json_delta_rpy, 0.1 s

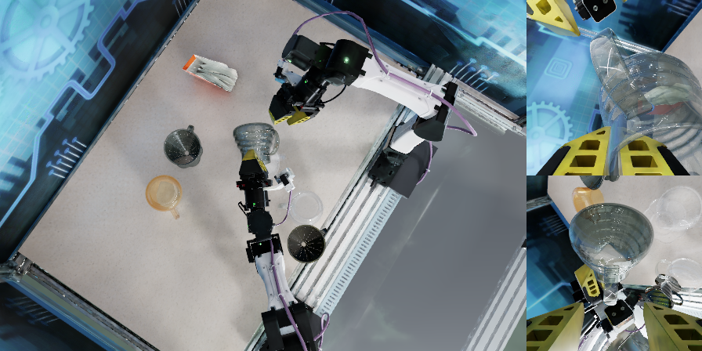R 303 -139 297, 17 71 -69, -53 -52 -67, 48. L 330 -37 250, 63 -77 6, -19 -22 -96, 6. Camera 191 149 1394, 7 -14 -99, -84 -54 1

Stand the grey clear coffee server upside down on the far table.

{"right": {"position": {"x": 0.7, "y": 5.2, "z": -2.2}, "rotation": {"roll": 0.5, "pitch": 0.0, "yaw": -0.3}, "grip": 0.52}, "left": {"position": {"x": -0.3, "y": -0.3, "z": 1.9}, "rotation": {"roll": -0.2, "pitch": -0.3, "yaw": -0.6}, "grip": 0.00}}
